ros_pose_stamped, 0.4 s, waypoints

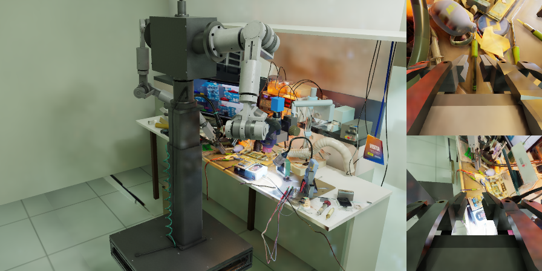R 298 -123 228, 39 59 -71, 92 -15 37, 29. L 460 189 33, 43 -38 -82, -67 -74 -1, 22. Base. Camera -893 -1449 907, 55 76 -34, 81 -59 0
right_pose: {position: {x: 0.2976, y: -0.1235, z: 0.2283}, orientation: {x: -0.662, y: -0.646, z: -0.371, w: 0.081}}
right_gripper: {position: 0.0288}
left_pose: {position: {x: 0.4603, y: 0.1888, z: 0.0327}, orientation: {x: 0.890, y: -0.343, z: 0.281, w: 0.105}}
left_gripper: {position: 0.0218}
base: {forward: 0.0000, left: 0.0000, turn_left: 0.000}

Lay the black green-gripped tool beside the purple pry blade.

right_pose: {position: {x: 0.2974, y: -0.1235, z: 0.2281}, orientation: {x: -0.662, y: -0.647, z: -0.370, w: 0.081}}
right_gripper: {position: 0.0295}
left_pose: {position: {x: 0.4618, y: 0.1867, z: 0.0256}, orientation: {x: 0.890, y: -0.344, z: 0.281, w: 0.105}}
left_gripper: {position: 0.0214}
